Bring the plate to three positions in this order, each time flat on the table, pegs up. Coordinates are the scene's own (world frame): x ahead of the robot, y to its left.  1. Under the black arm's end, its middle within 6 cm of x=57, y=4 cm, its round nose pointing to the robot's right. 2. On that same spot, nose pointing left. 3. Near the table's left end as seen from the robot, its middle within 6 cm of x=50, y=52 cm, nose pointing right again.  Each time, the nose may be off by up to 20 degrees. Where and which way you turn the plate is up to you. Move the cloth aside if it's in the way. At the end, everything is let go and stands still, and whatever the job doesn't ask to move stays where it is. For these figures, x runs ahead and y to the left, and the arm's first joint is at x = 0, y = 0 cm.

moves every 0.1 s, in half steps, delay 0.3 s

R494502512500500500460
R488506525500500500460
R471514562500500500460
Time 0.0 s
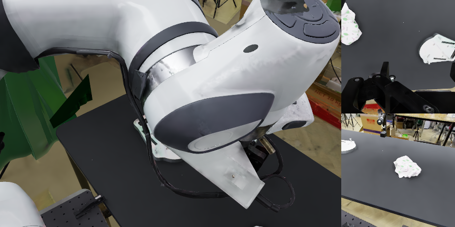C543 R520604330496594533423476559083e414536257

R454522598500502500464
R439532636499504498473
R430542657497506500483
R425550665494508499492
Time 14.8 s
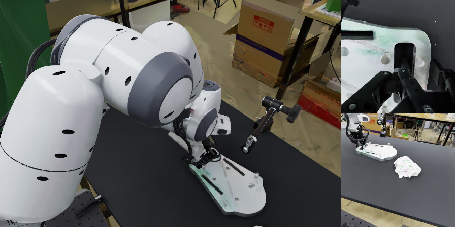C543 R525702400500600500435500576034e482555330

R501502502500500500466
R501502502500500500466
R501502502500500500469
R503502500500500500479
R503502500500500500479
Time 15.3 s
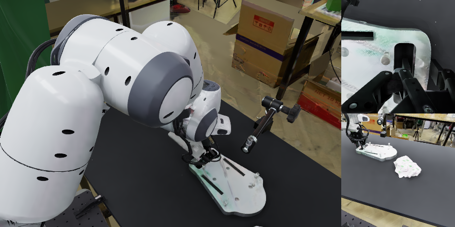C543 R525702400500600500435500576026e482555330

R503502500500500500479
R503502500
R503502500
R503502500
R503502500
R503488500
R503472500
R496466491500490500490
R487460482500480500490
R477460467500464500490
R469458456500452500490
R466458448502444499490
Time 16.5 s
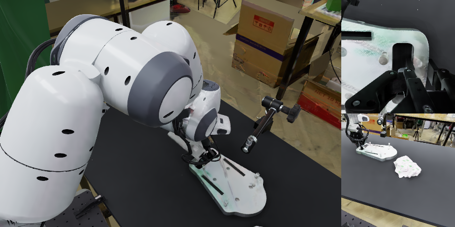C543 R525702400500600500434500575021e481554330

R469458446503438498490
R474458445505436497490
R479458446507436495490
R486458449508434494490
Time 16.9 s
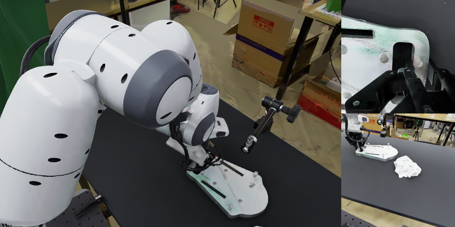C543 R520702393498600498420499560021e481552327

R490460451508434494490
R495460452509434491490
R501462453509434491490
R505462455509434491490
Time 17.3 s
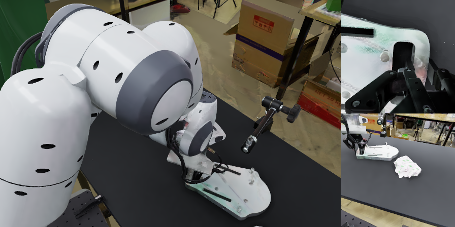C543 R517702383496600497406498534022e481548321

R509462454508434494490
R515462455508434494490
R519462457507434493490
R523464459509434491490
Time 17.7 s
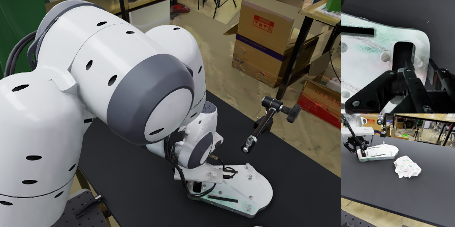C543 R516701373496600497400497506022e482545316

R527466462509434491490
R532466465507432493490
R536468467507432493490
R541468471507432493490
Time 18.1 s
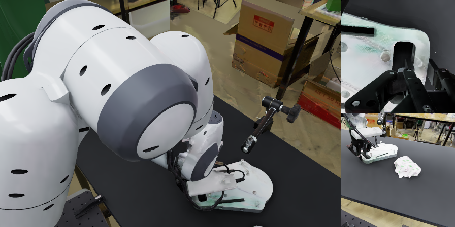C543 R519701363496600497403496477022e483543310

R542468473507434493490
R547470477507434493490
R551470479505434494490
R555472484504434492490
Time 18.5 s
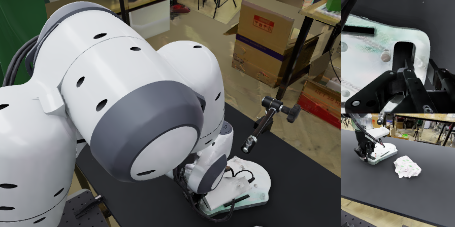C543 R524700355496600498414496449022e485543304

R560474487504434492490
R564476494503434493490
R569478500504434495490
R573478507504434495490
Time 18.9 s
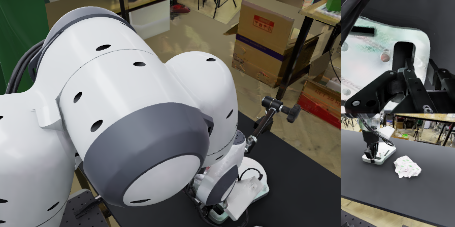C543 R531699347497600499436497424022e487543298

R577478512504434495490
R580480517504434495490
R581480521504436495490
R582482526504436495490
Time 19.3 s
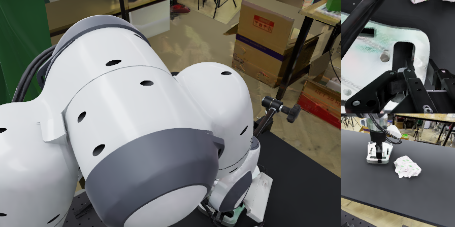C543 R538699343497600498458497409022e489544295

R582482530504436495490
R583480534505436497490
R583480537505436497490
R582480540505436497490
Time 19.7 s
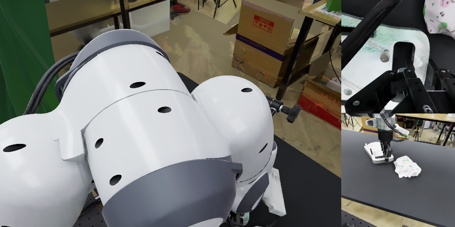C543 R547699342498600498487498401022e493547292

R583480544504438495490
R579480550504438495490
R577478554504438495490
R572478554505438497490
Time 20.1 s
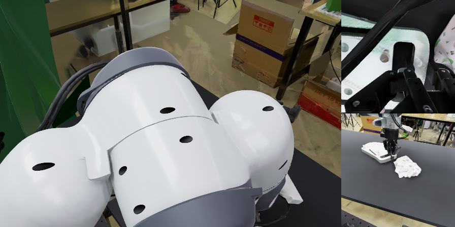C543 R557699344498600498517499401022e498552289

R566478552503444498490e539548468
R553478544503456498490e534544461
R540486533503472498490
R531496523505486497490
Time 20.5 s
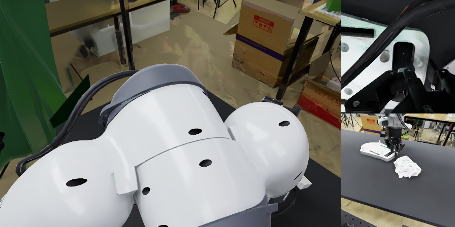C543 R565699349498600499545500411022e503557289

R524498517502492496490
R520498515502494496490e519530467
R518494515501494494490e516528464
R515498511
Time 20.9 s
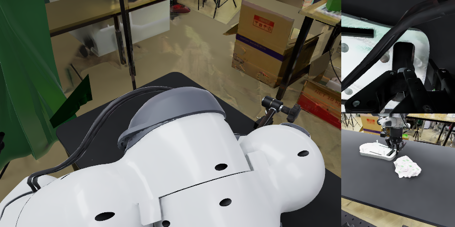C543 R569701352498600499556501417021e507563285

R514500510
R513502508
R513504508e516530474
R513506508e516534471
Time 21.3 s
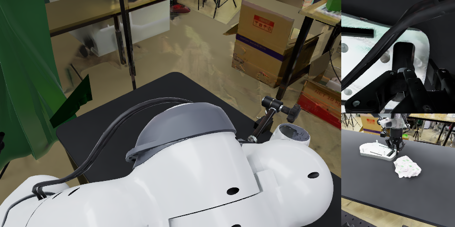C543 R570702353498600500558501419021e509566282

R510506508500506497514
R506506505502512499512
R506506505502512499512
R506504508502510499506
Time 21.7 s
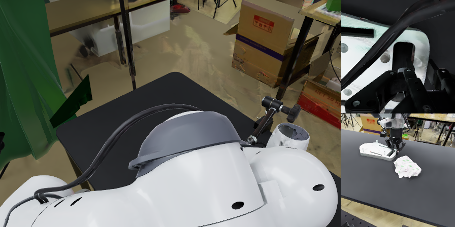C543 R570702353499600499559500419021e510567280

R509500509502508496500
R511498509502508496500
R511496509502506496500
R511496509502506496500
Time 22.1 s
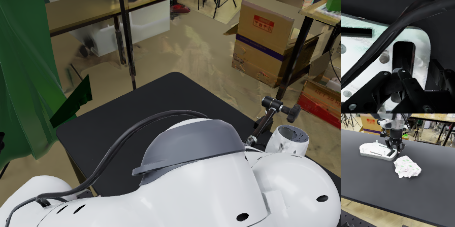C543 R569703352498600499557501418034e510568279

R509496509
R505498507
R502500503
hold
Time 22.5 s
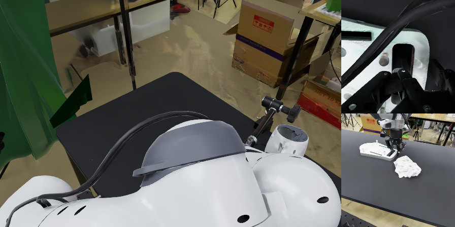C543 R570703353499600499555500416034e510569279

hold
hold
hold
hold
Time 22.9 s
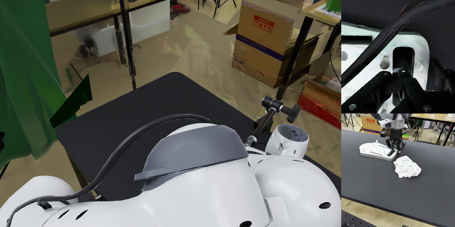C543 R570703354500600500554500416034e511569278

R500498500500500500466
R499498498498500501466
R499498498498500501469
R498500501500500500478
R498500501500500500479
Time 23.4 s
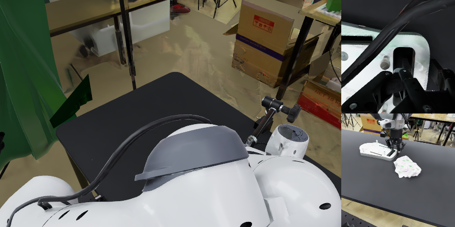C543 R571703354500600500554500416026e511569278

R498500501500500500479
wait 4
R498484501
R498470501
R488464494500510500490
R480458485500518500490
R464456477500534500490e469450480
R454454469500546500490e458438483
R449454465500554497490
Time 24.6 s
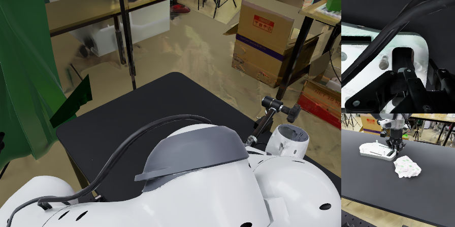C543 R570703353499600500553500415021e511569277

R449456465499558496490
R448456468500560493490
R450456471500562493490
R452458473501562492490
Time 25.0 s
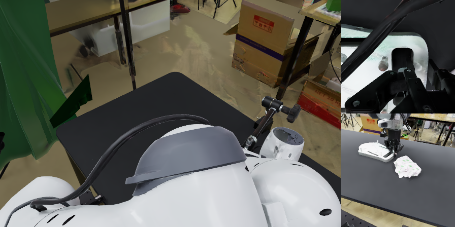C543 R563702350497600500535501406021e508566275

R456460475500562490490
R455460478500562490490
R454460483500564490490
R451460490499564488490
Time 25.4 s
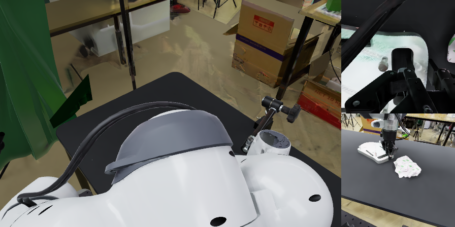C543 R552702347495600500508500400021e505560275

R451462496499562488490
R449462504498562490490
R446462511498562490490
R446462524496558488490e433434572
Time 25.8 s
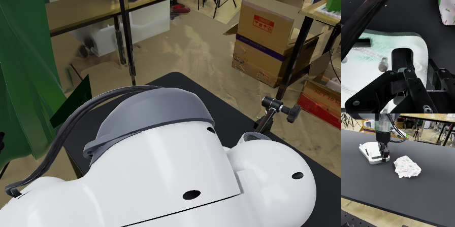C543 R542701346495600501479499402021e501555277

R444464532496556488490e431436576
R459466529497546485490
R463466534497542485490
R460468538498540487490
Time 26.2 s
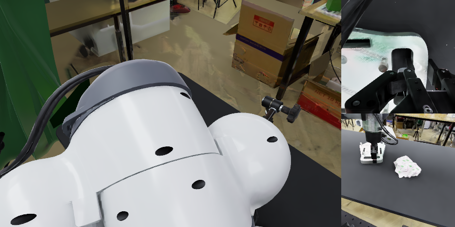C543 R528701351494600501450498413021e496550283

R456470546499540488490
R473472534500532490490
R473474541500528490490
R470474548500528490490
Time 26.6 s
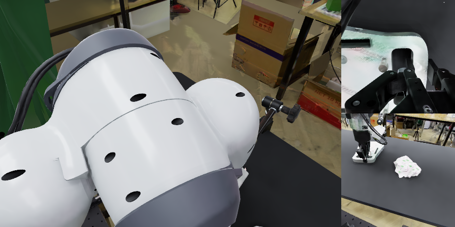C543 R519700357496600500437497423021e492546290

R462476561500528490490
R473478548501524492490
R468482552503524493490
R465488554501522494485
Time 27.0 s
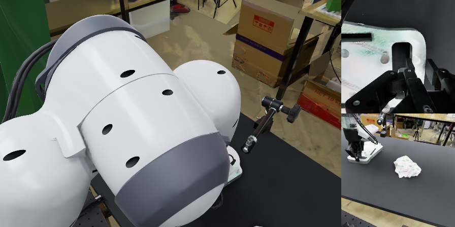C543 R511699364496600499427497431021e490545296

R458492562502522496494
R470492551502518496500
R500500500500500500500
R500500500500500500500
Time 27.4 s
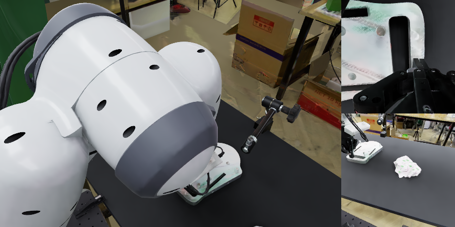C543 R504698372498600499420498440000e487544302

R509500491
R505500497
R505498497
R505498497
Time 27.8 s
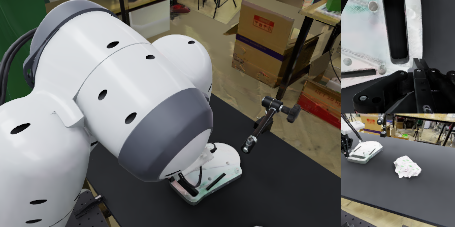C543 R500697376498600499418498442000e486544305

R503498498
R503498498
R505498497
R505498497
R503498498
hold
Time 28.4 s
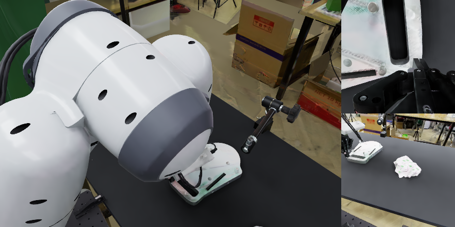C543 R500697376498600499418498443000e486544305

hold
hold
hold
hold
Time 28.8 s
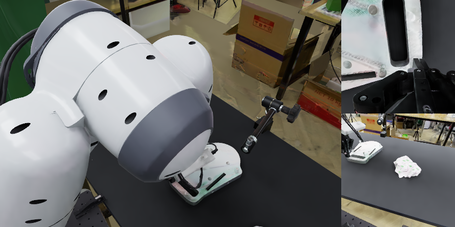C543 R500698375498600499418498442000e486544305

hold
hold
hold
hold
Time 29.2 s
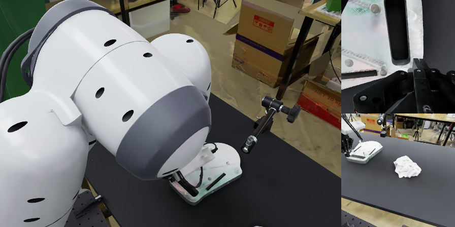C543 R500697376498600499418498442000e485544305

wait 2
R505494497500498500535
R509484491500498500535
R522482479502490499532
R530482469500486497523
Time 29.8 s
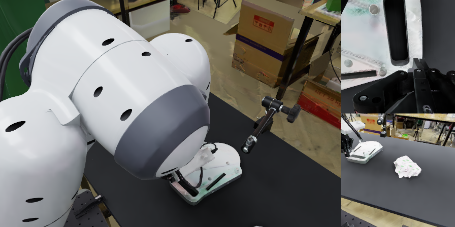C543 R500697375498600499419498442002e485543305

R529486465500482497514
R519490475502486499505
R513494481502490499500
R510498486503492500500
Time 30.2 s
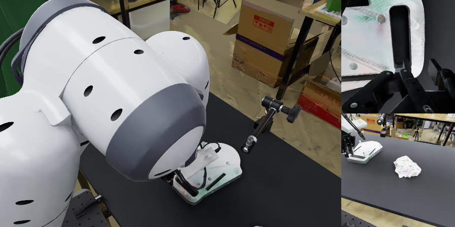C543 R504695373500600499421499438032e484542304

R510500486502492499500
R512502486502492499500
R512502486502494499500
R514506488
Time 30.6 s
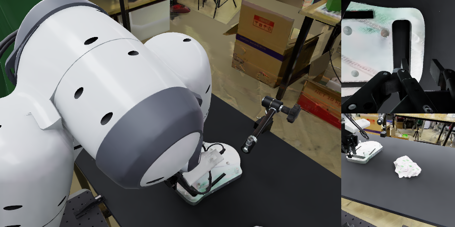C543 R506695370500600500424500435035e483541302

R512510489
R510510493
R507510495
R504508499
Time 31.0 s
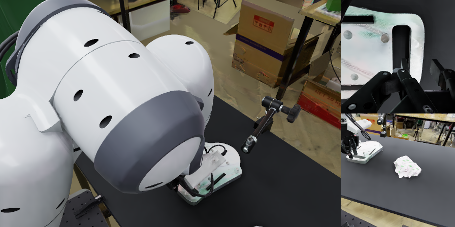C543 R507695368500600500425500434035e483541301

R503508500
R501506502
R501506502
R501506502
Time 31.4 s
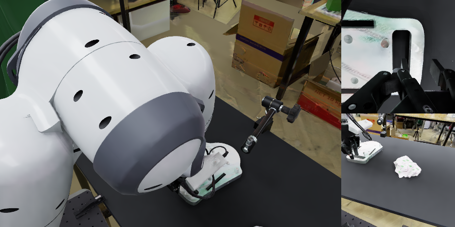C543 R508696367501600500425500433035e484541301

R500506503
R500506503
R498504504
R499502506
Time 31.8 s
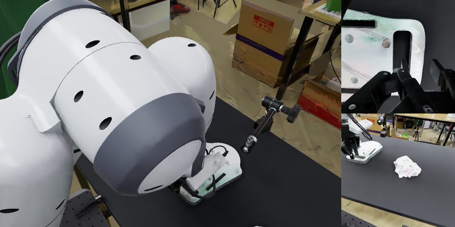C543 R508696367501600500427501432035e484541300

R500500507
R502498506
R502496506
R502498503
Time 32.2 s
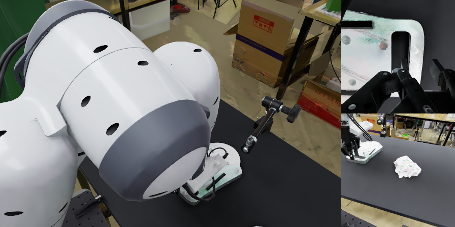C543 R508697367500600500426500433035e485542300

hold
hold
hold
hold
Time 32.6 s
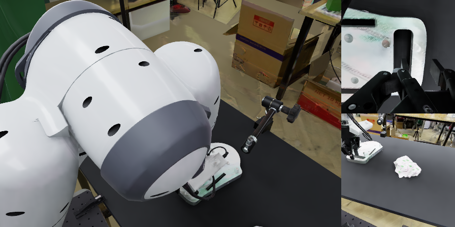C543 R508697368501600501426501433035e486542300

R502504499
R503508500
R503516500
R503522500
R503524498
R502524499
R501524502
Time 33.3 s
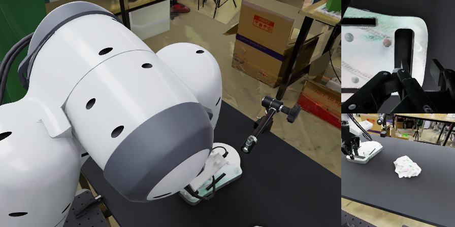C543 R508697368500600501426501433035e486543300

R501520502
R502518503
R502516503
R502512503
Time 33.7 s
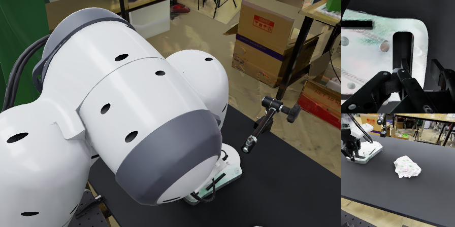C543 R508700367500600500426500433035e489545301

R502508503
R501506504
R503504505
R503504505
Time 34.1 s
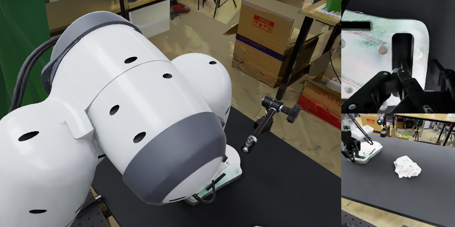C543 R508702367500600500426500433035e490546301

R502504503
R501502504
hold
hold
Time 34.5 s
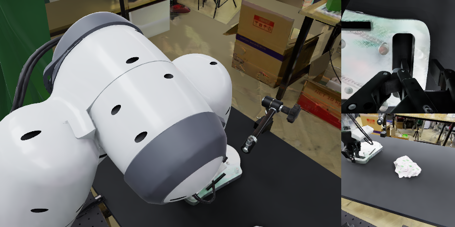C543 R508702367500600500426500433035e490546302

hold
hold
hold
hold
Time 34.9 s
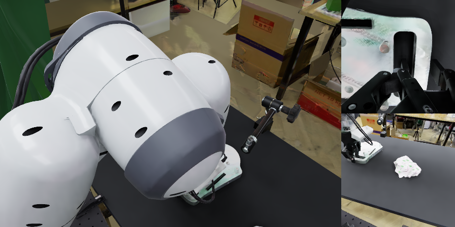C543 R508703368500600500426501433035e490547303

hold
R500500497
R499502496
R498502497500498500465
R498502497500498500465
R496502498500498500468
R500500500500500500477
R500500500500500500478
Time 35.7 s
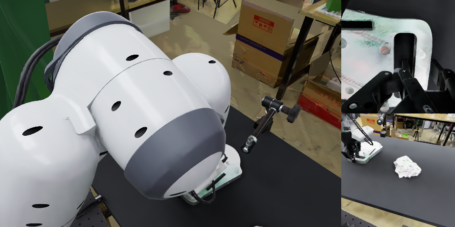C543 R509703368500600500426500433027e490547303

R500500500500500500478
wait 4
R500484500
R500468500
R482462523500504500490
R468458545500510500490
R454460564499514498490
R445462578498516497490
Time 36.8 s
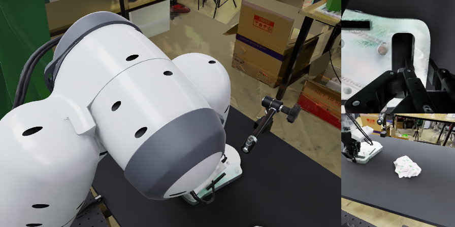C543 R508703368500600500426500433022e490547303

R441464586498516497490
R455468571498512497490
R456472573499512496490
R456476577499516496490
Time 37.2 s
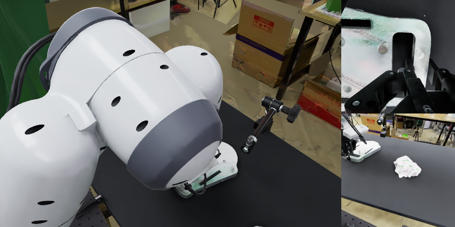C543 R500701376498600501419499441022e488546306

R452478585499518496490
R464478574500514497490
R465478579500516497490
R466478583500518497490e471502545
